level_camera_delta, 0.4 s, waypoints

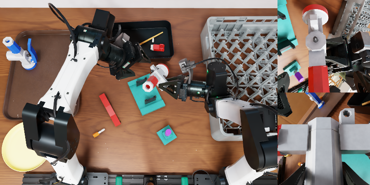R 85 776 306, -94 24 23, 33 70 63, 36. L 1 689 335, 71 70 0, 67 -68 30, 72. Camera 898, 0 94 34, 100 0 0

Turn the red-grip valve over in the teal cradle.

R500501500501500500464 L510527500494498501501
